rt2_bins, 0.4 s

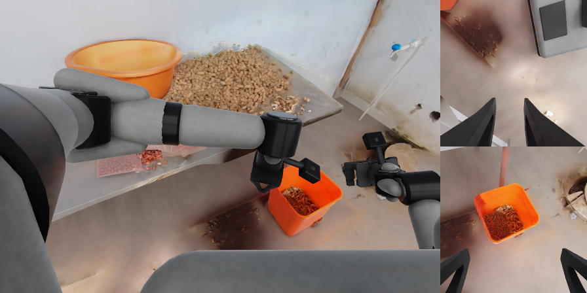R 472 -367 88, 72 -12 -69, 1 -98 18, 89. L 374 -49 149, 0 0 -100, -96 28 0, 26. Base. Camera 64 58 616, 69 0 -72, 0 -100 -1

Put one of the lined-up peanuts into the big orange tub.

0 128 128 128 128 128 128 2 128 128 128 128 128 128 177 143 133 125
